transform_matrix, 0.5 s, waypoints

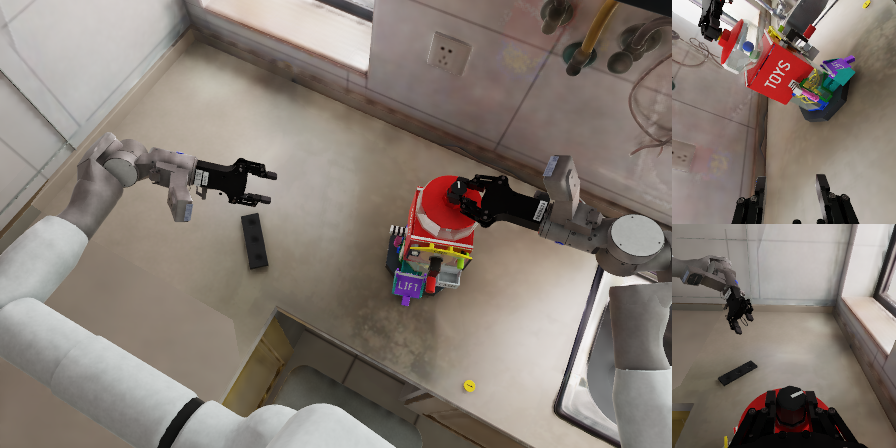R 520 14 343, 2 97 -24, 100 -1 2, 28. L 412 349 235, 38 -87 -30, -62 0 -78, 47. Camera 99 26 1024, 36 19 -91, 47 -88 0
right matrix: -0.012 1.000 0.017 0.520 0.244 -0.013 0.970 0.014 0.970 0.016 -0.243 0.343; gripper: 0.028
left matrix: -0.685 -0.621 0.382 0.412 -0.488 0.001 -0.873 0.349 0.541 -0.784 -0.304 0.235; gripper: 0.047

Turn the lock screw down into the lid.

right matrix: 0.109 0.848 0.519 0.513 0.212 -0.530 0.821 0.012 0.971 0.020 -0.238 0.341; gripper: 0.013
left matrix: -0.683 -0.621 0.383 0.412 -0.489 0.000 -0.872 0.350 0.542 -0.783 -0.303 0.235
